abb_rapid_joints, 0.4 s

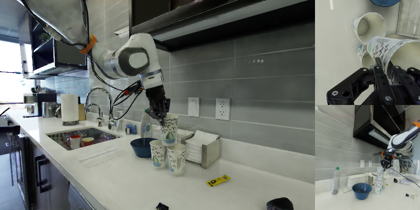R joints -29 -7 26 -128 4 142 86, 596 -22 222, 34 0 -94, 94 0 34, 10. Camera 104 -437 348, 74 67 -8, 67 -74 0
MoveAbsJ [-28.6,-6.9,25.9,-127.6,4.5,142.1,85.6], vmax, fine, tool0;
g_MoveTo 10.0;

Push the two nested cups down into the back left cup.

MoveAbsJ [-26.9,-12.2,24.4,-135.8,11.0,152.3,80.4], vmax, fine, tool0;
g_MoveTo 10.2;
